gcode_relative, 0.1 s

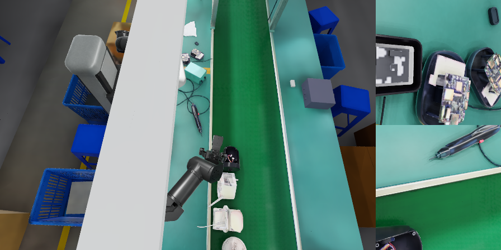R 337 -184 229, 9 51 -86, 98 -18 0, 92. L -9 657 22, 67 24 -71, 33 -94 0, 65. Camera 214 -514 1368, -3 39 -92, 100 7 0

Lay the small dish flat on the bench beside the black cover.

T1 G91 G1 X0.0 Y0.0 Z0.0 A0.0 B0.0 C0.0 S92.3
T2 G91 G1 X0.0 Y0.0 Z0.0 A0.0 B0.0 C0.0 S23.8
